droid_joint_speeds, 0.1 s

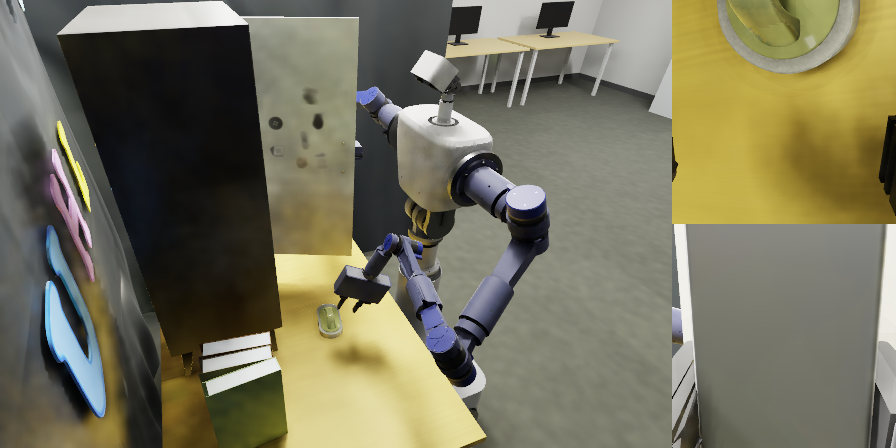R joints -43 23 33 -151 -5 0 81, 271 -120 496, 21 96 16, 98 -22 0, 31. L joints 24 64 9 -127 -38 84 -1, 361 163 133, 37 -17 -91, -89 21 -40, 46. Camera 707 1007 1071, -28 -78 -56, -94 34 0

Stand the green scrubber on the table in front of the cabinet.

[0.03, 0.35, -0.17, -0.04, -0.04, 0.52, -0.17, 1.00, 0.00, 0.00, 0.00, 0.00, 0.00, 0.00, 0.00, 0.44]
